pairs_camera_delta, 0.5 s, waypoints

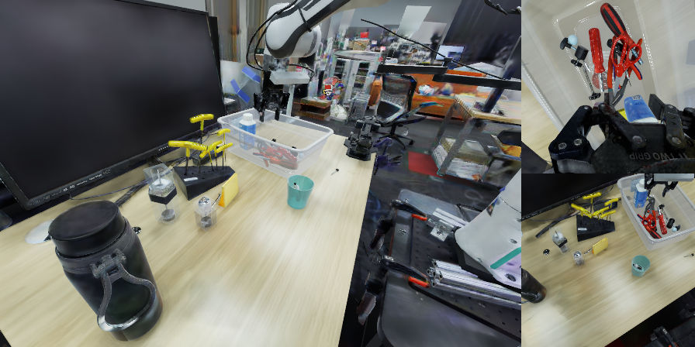R 34 -212 810, -8 82 56, -88 21 -43, 64. Camera 420, 6 -84 -54

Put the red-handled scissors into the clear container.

position x=+45 y=-36 z=-60 rotation rx=-1.0 ry=+0.4 rz=-1.0 grip=+23
